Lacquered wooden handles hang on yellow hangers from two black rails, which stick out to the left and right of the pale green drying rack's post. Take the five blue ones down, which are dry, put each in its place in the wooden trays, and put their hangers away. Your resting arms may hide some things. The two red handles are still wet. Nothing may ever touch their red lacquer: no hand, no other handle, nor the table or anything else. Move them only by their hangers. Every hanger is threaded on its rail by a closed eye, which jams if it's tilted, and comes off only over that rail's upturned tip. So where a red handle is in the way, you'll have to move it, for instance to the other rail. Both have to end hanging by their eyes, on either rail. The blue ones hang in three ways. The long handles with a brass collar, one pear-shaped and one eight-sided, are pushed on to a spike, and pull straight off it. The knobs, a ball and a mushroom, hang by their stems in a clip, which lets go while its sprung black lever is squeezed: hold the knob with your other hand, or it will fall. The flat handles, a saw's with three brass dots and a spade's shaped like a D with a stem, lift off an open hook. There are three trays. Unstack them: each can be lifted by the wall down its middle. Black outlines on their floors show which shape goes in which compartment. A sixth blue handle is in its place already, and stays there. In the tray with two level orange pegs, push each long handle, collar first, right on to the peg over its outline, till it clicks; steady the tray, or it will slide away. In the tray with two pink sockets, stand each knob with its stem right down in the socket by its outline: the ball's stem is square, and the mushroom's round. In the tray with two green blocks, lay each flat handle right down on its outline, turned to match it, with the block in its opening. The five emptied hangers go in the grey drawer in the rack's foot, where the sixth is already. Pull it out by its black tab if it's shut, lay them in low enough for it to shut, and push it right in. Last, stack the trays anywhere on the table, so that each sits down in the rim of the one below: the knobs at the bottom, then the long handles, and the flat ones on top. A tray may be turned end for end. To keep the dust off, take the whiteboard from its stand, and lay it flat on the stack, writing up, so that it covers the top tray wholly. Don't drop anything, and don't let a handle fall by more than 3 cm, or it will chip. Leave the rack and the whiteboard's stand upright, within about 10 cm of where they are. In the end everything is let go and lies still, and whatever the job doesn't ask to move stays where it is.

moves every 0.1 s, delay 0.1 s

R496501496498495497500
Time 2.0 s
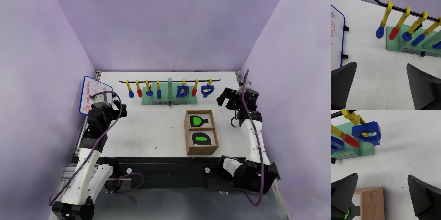C559 R582684377489550586595530495089 L434673362506527596596472502089

R491502492496489494500
R487503487495483490493
R483500486494479487493
R480497485495476486490
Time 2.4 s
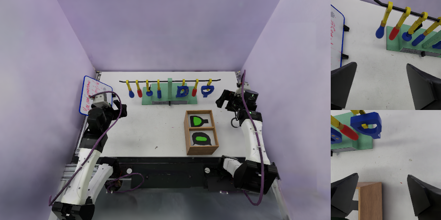C559 R581687374485555582597526500085 L434673361506527596596472502089

R479497485495474486495
R480500483494474486493
R481501482493474485500
R481501481493474485493
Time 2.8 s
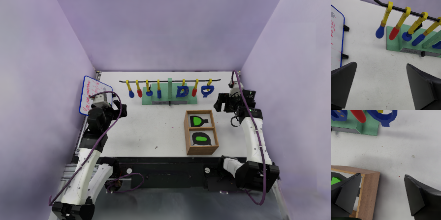C559 R576687370476563574597514520076 L434673361506527596596472502089

R481500481494474486495
R482501480493474486492
R482501480493474486495
R482501481493474486493
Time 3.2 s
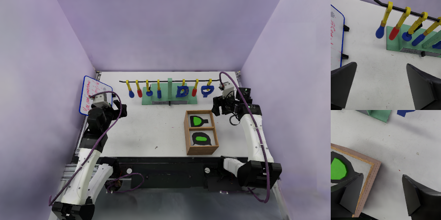C559 R571688365469572563591504541068 L434673361506527596596472502089

R483501480493475486500
R485502480493476485493
R487502480493477485495
R488502480493477485492
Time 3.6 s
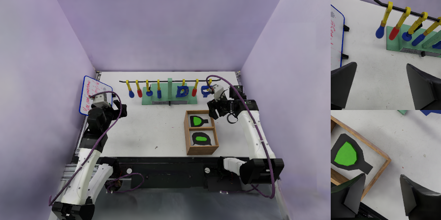C559 R564689360464579549579497562060 L434673361506527596596472502089

R489502480493477485495
R490502480493477485493
R490502480493477485500
R490502480493477485493
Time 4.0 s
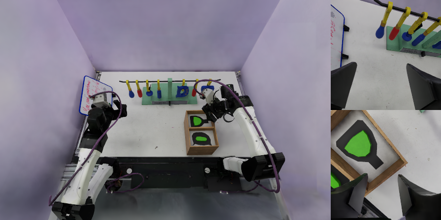C559 R559691355465587535562493578052 L434673361506527596596472502089

R490501480493477484495
R491501480493477484492
R491501480492478484495
R492501480492478485493
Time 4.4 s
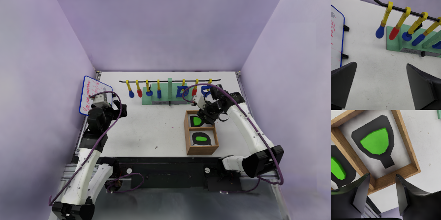C559 R554692350471593522541492591044 L434673361506527596596472502089

R493501480492478485500
R498499485494484489500
R499498486495486489495
R499498488496487490495
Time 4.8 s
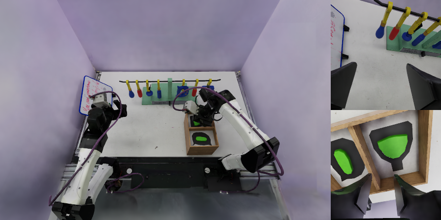C559 R550693345478597510522494597038 L434673361506527596596472502089

R498498488496487490500
R498498489496489492500
R500498490496490493500
R500497491496490493500
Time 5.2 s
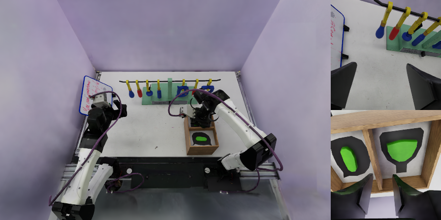C559 R549694343485599505511496599034 L434673361506527596596472502089

R499497490496489493500
R498497490496490493500
R501497492497493494500
R503496494498495495500
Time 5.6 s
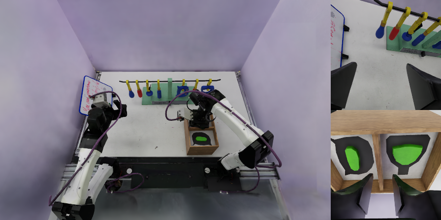C559 R547694341489599502502499600034 L434673361506527596596472502089

R504496496498497497500
R504496497499498497500
R503496497499498498500
R503496497499498498500
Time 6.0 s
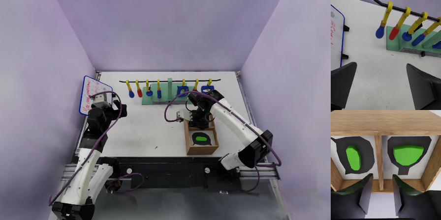C559 R547694341490599501500499600034 L434673361506527596596472502089

R503496498499498498500
R502498498
R502499499
R501501499
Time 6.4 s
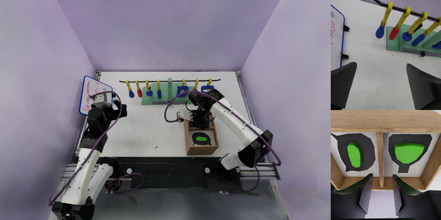C559 R547693340492600501499499600034 L434673361506527596596472502089

hold
hold
hold
R500508499500500500494
R500515499500499500494
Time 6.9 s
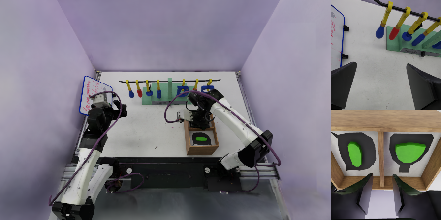C559 R548693340492600500498500600033 L434673361506527596596472502089

R501523497499499500494
R500526498
R498518501502499502500
R496509503504499503500
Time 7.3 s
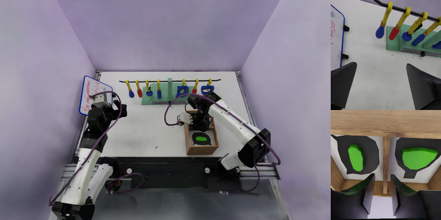C559 R549699338495600496498504600027 L434673361506527596596472502089

R496502504504500504500
R497500503504500503500
R498501501502500503500
hold
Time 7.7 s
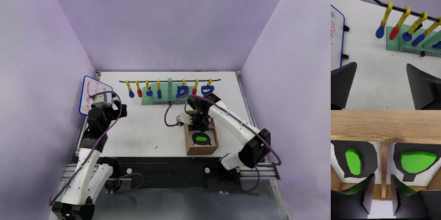C559 R548700339494600498497502600027 L434673361506527596596472502089

R499501500502500502473
R500501501501500501473
R499500501501500501483
R500500499499500500493
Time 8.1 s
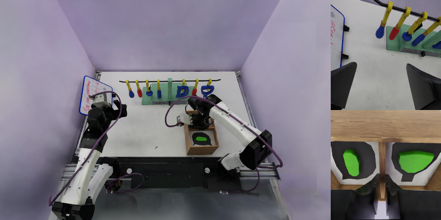C559 R548700339493600500497500600008 L434673361506527596596472502089

R499501499499500500493
R500500499499500500493
R500494499
R500487499
R506482498499505500493
R511477499500511501493
R520481498500518500493
R528486496499525500493
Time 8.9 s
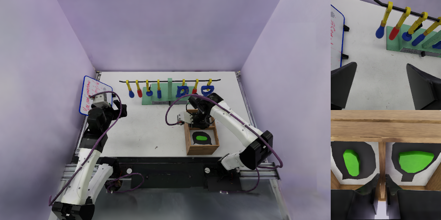C559 R549698340492600500500500600008 L434673361506527596596472502089

R531489494500528500493
R532490493500529500493
R532494492499529499493
R533496491498529499493
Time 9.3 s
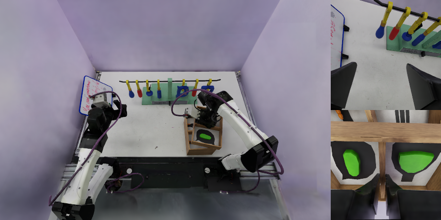C559 R558695340491600503524499597008 L434673361506527596596472502089

R533498491498530499493
R532497491499530499493
R531497491499529499493
R531497492499529498493
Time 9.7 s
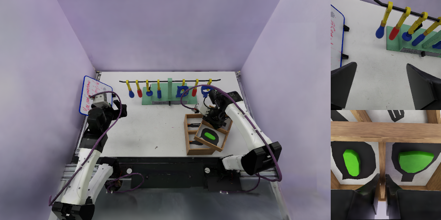C559 R566695339492600505547500588008 L434673361506527596596472502089

R531497492498529498493
R532498492498529498493
R532497491498529498493
R532497491499529498493
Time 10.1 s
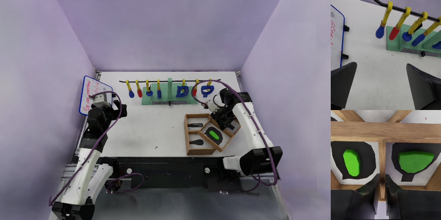C559 R576695338493600506572501570008 L434673361506527596596472502089

R531497491499529498493
R531497491499529498493
R531497492498529498493
R531498492498529498493
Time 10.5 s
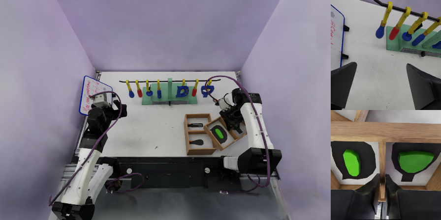C559 R585695337494600508588502548008 L434673361506527596596472502089

R531498493498529498493
R531499495498529498493
R529509497498527498493
R528518499499525498493
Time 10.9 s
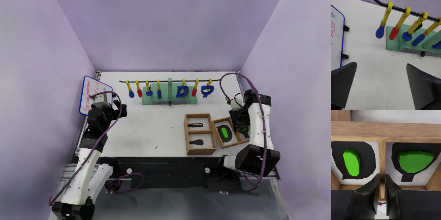C559 R593696334496600507598502522008 L434673361506527596596472502089

R520528501500518498493
R513535502500512498493
R508537505501506497493
R507537507502504497493
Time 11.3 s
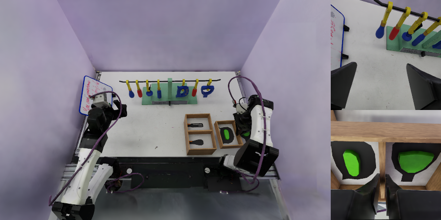C559 R598704333496600505600504506008 L434673361506527596596472502089

R508537508503504496493
R508537509503504496493
R508534509503504496493
R509530509503503496493
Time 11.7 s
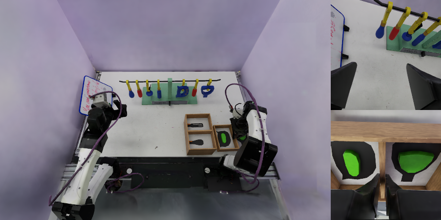C559 R597715332496600505600504506008 L434673361506527596596472502089

R509525509503503496493
R509516508502503496493
R508513507502503497493
R508511506501503497493
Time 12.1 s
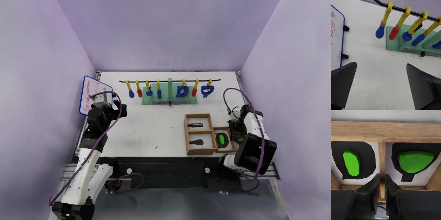C559 R598724333497600506600503506008 L434673361506527596596472502089

R507512503501503497493
R506512502500503498493
R506508502500503497493
R506507503500503497493
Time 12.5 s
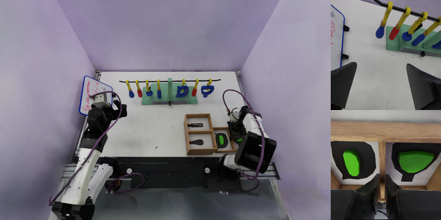C559 R598728334497600507600503506008 L434673361506527596596472502089

R506507502500503497493
R506509501499503498493
R505508501499503498493
R504507500499503498493
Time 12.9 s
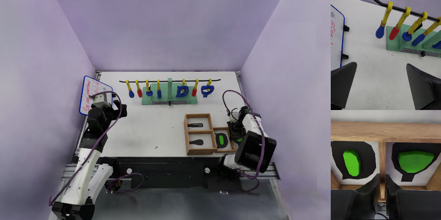C559 R598729334498600508600502505008 L434673361506527596596472502089

R504506500499503499493
R503506500
R503506500
R503506500
R503505500
R503505500
R503505500
R503505499
R503505500
R503505500
R503505500
R503505500
R503505500499502499519
R503505500499502499519
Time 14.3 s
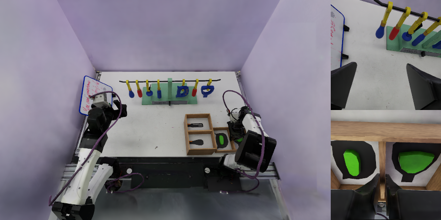C559 R599730335499600508600501505008 L434673361506527596596472502089

R503505500499502499518
R503500500
R502498500
R501498499
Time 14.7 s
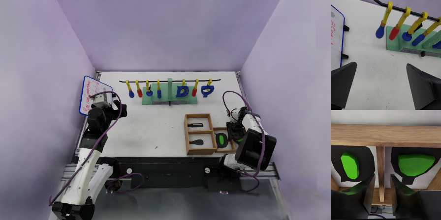C559 R599731335499600508600501504026 L434673361506527596596472502089

R501498499
R500481499
R500465499
R494450501500494500500
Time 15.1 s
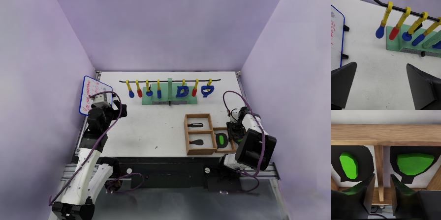C559 R599730334499600507600500503026 L434673361506527596596472502089

R487443501501489500500
R476454496498481501500
R467466492496475502500
R465474490495472502500
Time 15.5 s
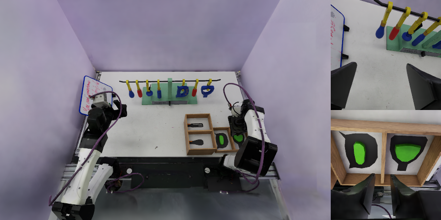C559 R597716338501599511599498511026 L434673361506527596596472502089

R466476492496471502500
R467475496498471501500
R467474498499471501500
R467476498499471501500
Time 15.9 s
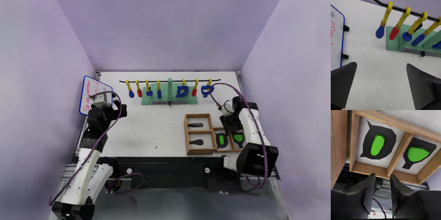C559 R587710337498600508593499537026 L434673361506527596596472502089

R468478497498471501500
R469481497498471501500
R469483497498471501500
R469486498498471501500
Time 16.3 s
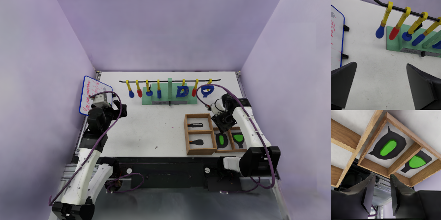C559 R578705338497600507579498561026 L434673361506527596596472502089

R469488498498471501500
R469491499498471501500
R469493499498471501500
R469495499498471501500
